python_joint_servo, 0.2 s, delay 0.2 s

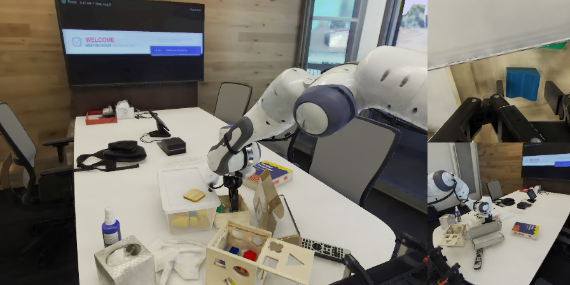R joints 25 72 -18 -71 20 136 115, 686 130 28, -6 -7 -100, 92 -39 -3, 52. Camera -110 582 643, 86 -38 -34, -40 -91 2
arm.servo_j([0.437, 1.260, -0.316, -1.241, 0.346, 2.367, 2.014])
arm.gripper.move(0.052)

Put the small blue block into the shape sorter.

arm.servo_j([0.425, 1.247, -0.292, -1.278, 0.370, 2.425, 1.983])
